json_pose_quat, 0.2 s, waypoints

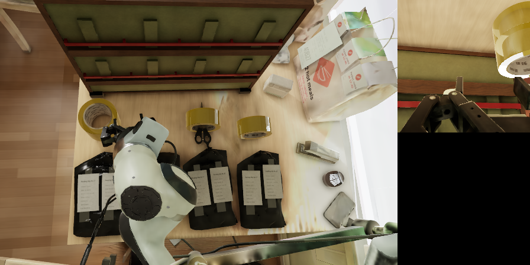R 687 15 149, 62 27 -73, -39 92 1, 65. Camera 469 -108 899, 28 -9 -96, 14 -98 13
{"arm": {"position": [0.687, 0.015, 0.149], "rotation": [0.357, -0.181, 0.913, 0.078], "gripper": 0.065}}

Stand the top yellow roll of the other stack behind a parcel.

{"arm": {"position": [0.715, 0.057, 0.101], "rotation": [0.307, -0.206, 0.927, 0.068], "gripper": 0.066}}
